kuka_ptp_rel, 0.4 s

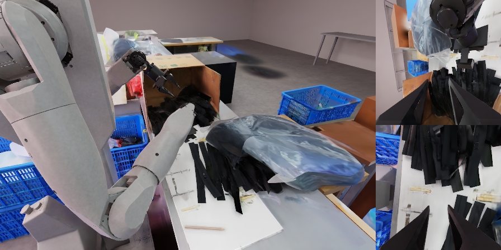R joints -13 -24 43 107 41 -41 82, 407 28 54, -4 39 -92, 100 8 -1, 38. L joints -5 28 -19 -144 -71 31 80, 411 102 283, 68 -27 -69, -71 2 -70, 43. Camera 174 -689 628, 30 79 -54, 94 -35 0

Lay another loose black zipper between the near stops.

R: PTP_REL {A1 -0.84, A2 2.99, A3 2.64, A4 -1.50, A5 1.08, A6 -0.30, A7 -0.31}
R: GRIP(38.7)
L: GRIP(43.1)
